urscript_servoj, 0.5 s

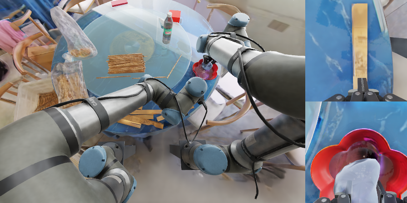R joints -92 -112 -101 -59 91 -6, 579 -401 88, 0 0 -100, 7 -100 0, 35. L joints -133 -99 -119 -52 91 27, 261 -165 77, -1 0 -100, -94 -34 1, 0. Camera 69 -10 763, 34 0 -94, -1 -100 -1
servoj([-1.6094, -1.9534, -1.7587, -1.0230, 1.5870, -0.1096]) # right
rq_move(152) # right
servoj([-2.3157, -1.7360, -2.0829, -0.9080, 1.5896, 0.4798]) # left
rq_move(254) # left

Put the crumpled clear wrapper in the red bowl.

servoj([-1.6105, -2.0322, -1.8102, -0.8959, 1.5867, -0.1110]) # right
rq_move(237) # right
servoj([-2.3160, -1.8233, -2.1370, -0.7643, 1.5896, 0.4793]) # left
rq_move(135) # left
